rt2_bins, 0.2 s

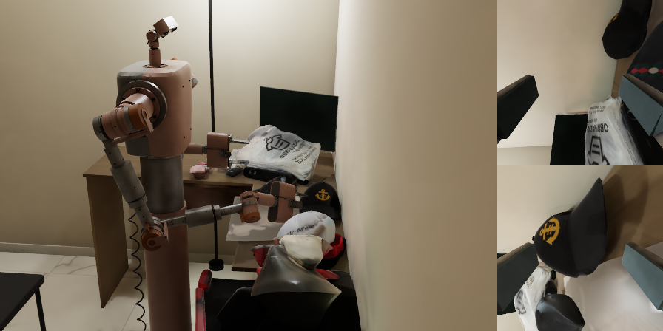R 539 -18 73, 65 65 -40, -7 -47 -88, 78. L 302 187 211, 100 1 -3, -3 0 -100, 78. Camera 528 -1772 873, -10 93 -34, 99 11 0

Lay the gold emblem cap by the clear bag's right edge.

0 128 128 127 128 128 128 0 128 128 128 128 128 128 0
